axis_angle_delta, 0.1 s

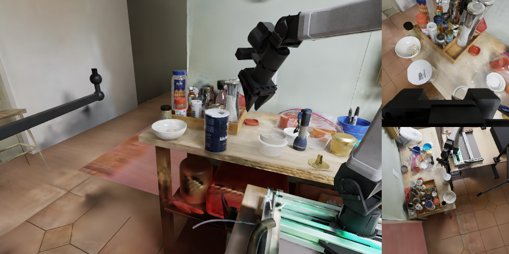R 336 -65 167, 56 -16 -81, -28 -96 0, 31. Camera -39 482 363, 73 -57 -38, -62 -79 0

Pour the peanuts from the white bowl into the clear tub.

position: 2.4 3.1 2.5; rotation: -0.33 0.18 0.93 12.0; gripper: 3.0
